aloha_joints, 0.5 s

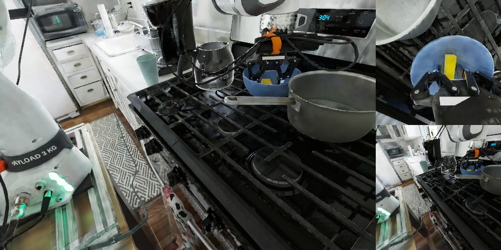R joints -11 31 -1 -105 1 137 -58, 636 -127 52, 0 0 -100, -73 69 0, 57. Camera 152 -463 356, 36 70 -61, 83 -54 -13
[-0.188, 0.545, -0.012, -1.829, 0.016, 2.399, -1.010, 0.65]

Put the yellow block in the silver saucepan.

[-0.188, 0.542, -0.012, -1.831, 0.016, 2.399, -1.004, 0.19]
